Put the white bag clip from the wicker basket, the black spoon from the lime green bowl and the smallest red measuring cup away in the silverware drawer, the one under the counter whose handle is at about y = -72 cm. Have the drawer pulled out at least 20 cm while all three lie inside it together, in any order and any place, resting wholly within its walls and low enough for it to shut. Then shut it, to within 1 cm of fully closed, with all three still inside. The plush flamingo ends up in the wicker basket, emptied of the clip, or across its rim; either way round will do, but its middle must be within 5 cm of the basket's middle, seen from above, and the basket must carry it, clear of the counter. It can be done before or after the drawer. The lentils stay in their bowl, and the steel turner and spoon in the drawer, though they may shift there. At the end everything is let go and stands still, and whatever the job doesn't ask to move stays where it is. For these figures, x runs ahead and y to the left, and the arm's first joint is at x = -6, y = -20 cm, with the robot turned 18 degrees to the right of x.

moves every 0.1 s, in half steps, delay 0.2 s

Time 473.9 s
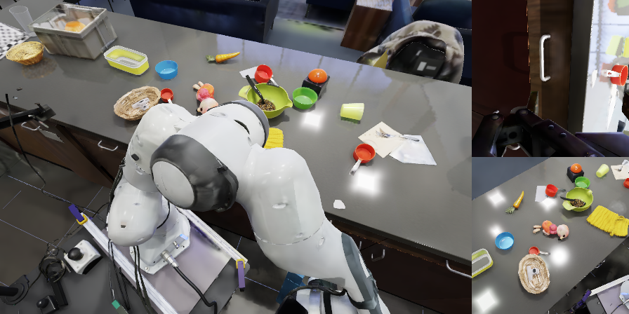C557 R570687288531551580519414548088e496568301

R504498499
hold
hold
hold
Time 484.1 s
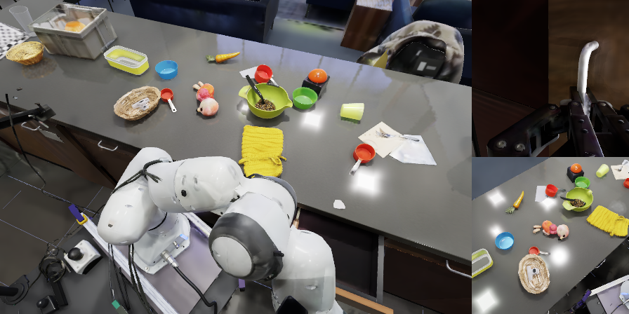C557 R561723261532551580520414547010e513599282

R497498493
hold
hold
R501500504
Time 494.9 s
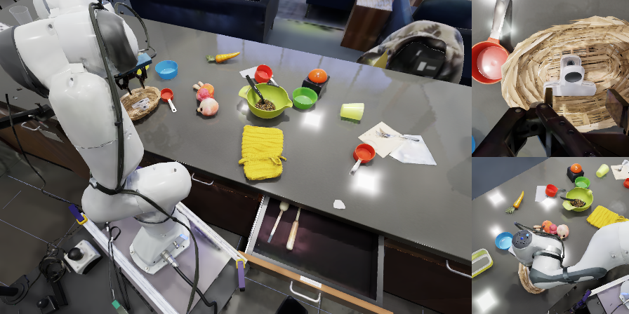C557 R393672451500600500424500435060e429557348

R492570511
R492564511
R492556511
R492546511
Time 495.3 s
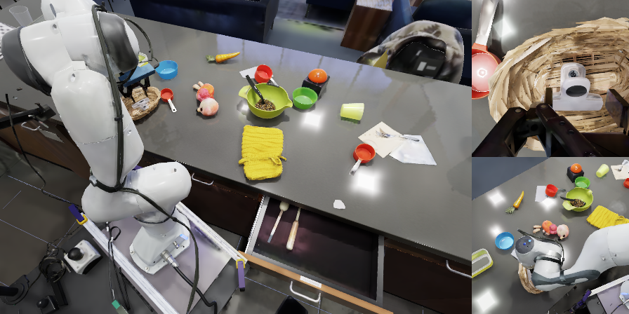C557 R393681451500600499424500435060e428559351

R492538509
R492532509
R493530507
R493530507
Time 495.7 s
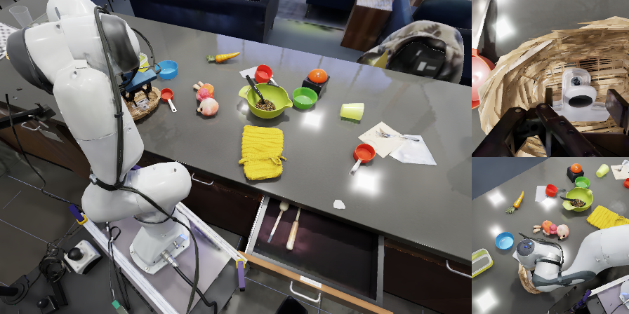C557 R393686451500600499424500435060e427561354

R493530505
R493530505
R493524507
R493518507
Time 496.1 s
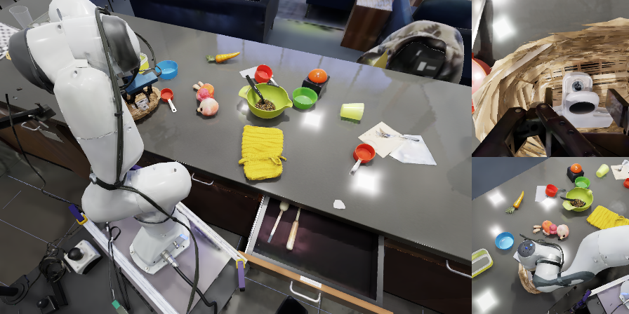C557 R393689450500600499424500435060e426561354

R492514509
R492512509
R492512509
R492512509
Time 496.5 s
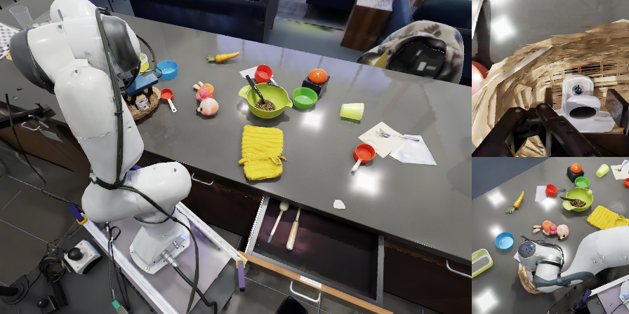C557 R393690450500600499424500435060e426562355

R493510507
R495508505
R495504505
R499500506
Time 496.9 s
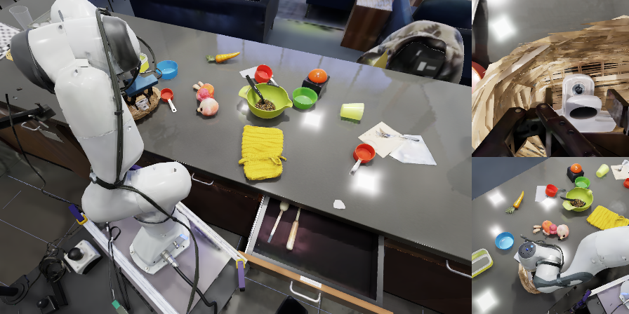C557 R392691450500600500423500436060e426562356

R499496506
R501496506
R501498504
hold
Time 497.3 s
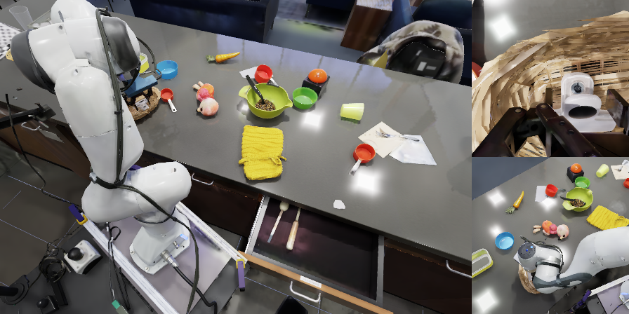C557 R392691451499600501423500436060e426563356

hold
R504500499
R504500499
R504498499
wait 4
R500500498498500500460
R500500498498500500460
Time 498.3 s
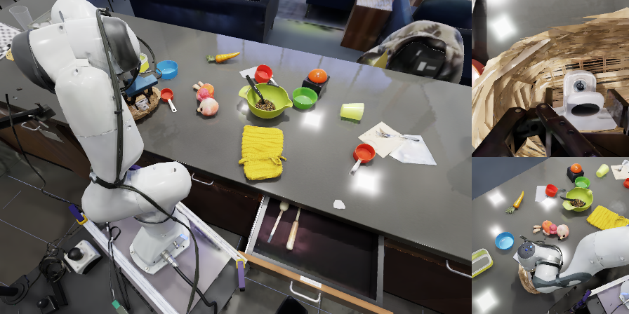C557 R392691451500600500423500436060e426563356

R500500498500500500460
R500500500500500500460
R500500500500500500462
R500500500500500500467
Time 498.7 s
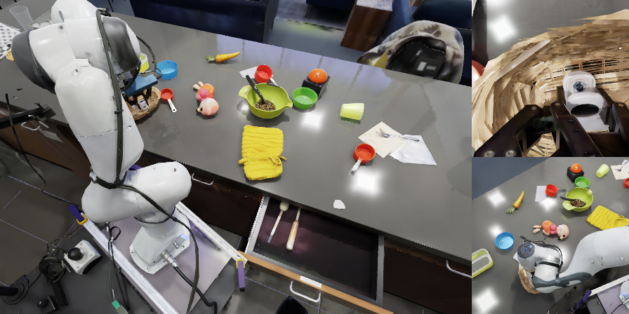C557 R392691451500600500423500436032e426563356

R500500500500500500467
R500500500500500500467
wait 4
R501474496
R501448494
R501412496
R501384496
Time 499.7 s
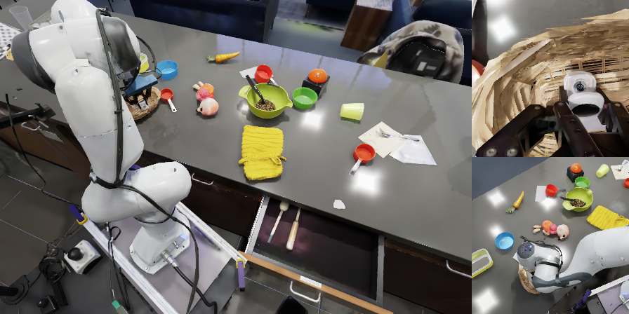C557 R392690451500600499423500436032e426562355

R501366496
R503360494
R503400492
R503440492
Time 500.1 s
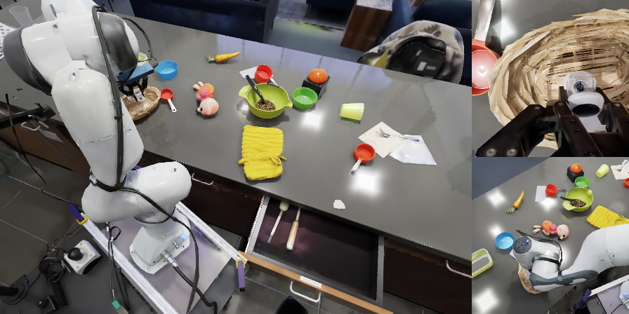C557 R392674452500600499423500436032e428559350

R503478492
R503498492
R503504494
R503502494
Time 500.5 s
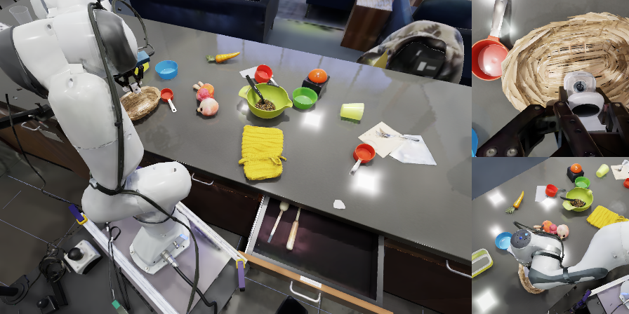C557 R392666452500600500423500436032e429556346

R503502496
R501502496
hold
hold
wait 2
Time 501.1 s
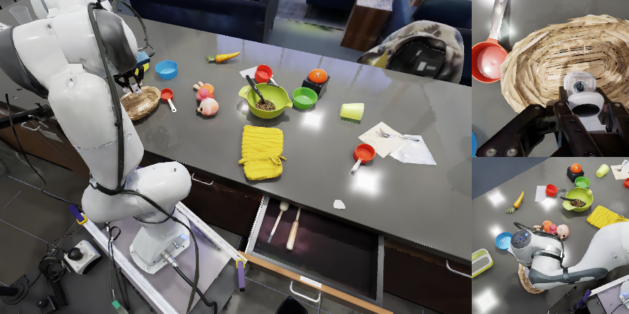C557 R392667451500600499423499436032e429556346

hold
R508498501502502500490e502498498
R529498509502508500490e508498499
R564498516502518500490e516496499
R605496525502528500490e529496498
R649496528502538500490e541494498
R688494528502548500490e551492496
R719494521502558500490e558490491
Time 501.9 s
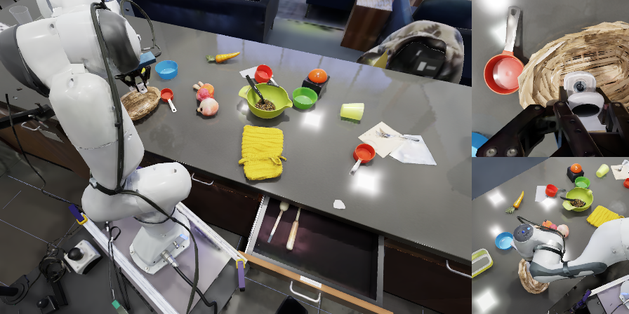C557 R404667454500600499416500446032e432556347

R746494507502566500490e563490486
R767494488502572500490e566490480
R785494465502578500490e569488473
R700494467502556500490e548490475
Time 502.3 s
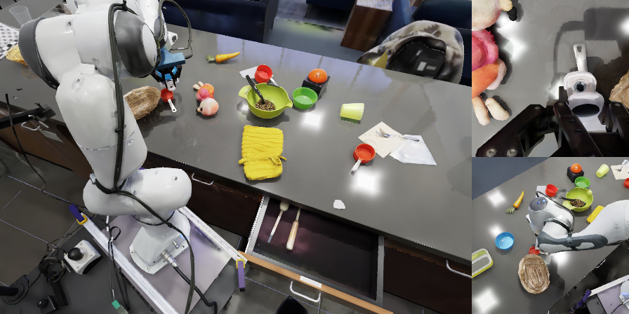C557 R440666457500600499403500475032e441555346

R707494448504560499490e547490471
R718494426504568499490e548490463
R761496390504584499490e554488454
R701496409502562498490e541490462
